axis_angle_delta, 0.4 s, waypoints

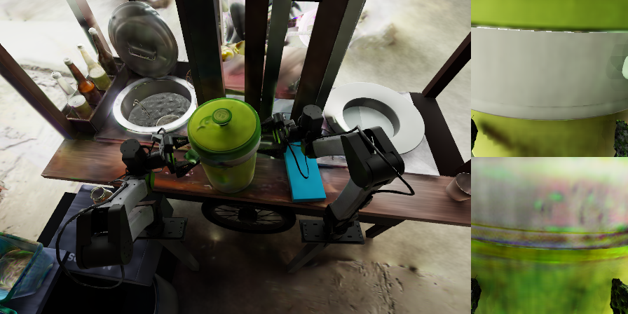R 252 -50 201, -17 99 -3, 98 17 6, 90. L 199 166 209, 30 -95 1, -95 -30 0, 94. Camera -251 -3 855, 55 4 -83, 3 -100 -3

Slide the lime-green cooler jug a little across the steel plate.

right position: -2.3 2.9 0.8; rotation: 0.15 -0.34 0.93 7.9; gripper: 9.0
left position: -2.2 -0.1 1.4; rotation: 0.17 -0.79 -0.58 7.3
